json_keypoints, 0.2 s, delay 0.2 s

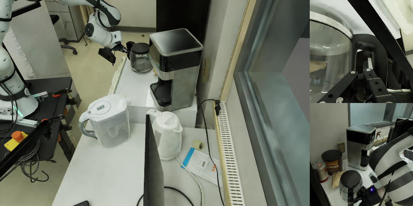R 560 393 214, 51 48 -71, -67 74 3, 36. Camera 626 -846 967, 7 70 -71, 100 -10 0
{"arm": {"points": [499.0, 335.4, 299.8, 578.5, 372.8, 213.5, 541.2, 414.2, 215.0]}}

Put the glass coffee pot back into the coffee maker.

{"arm": {"points": [504.7, 338.8, 298.7, 585.4, 377.3, 214.1, 549.0, 418.5, 216.0]}}
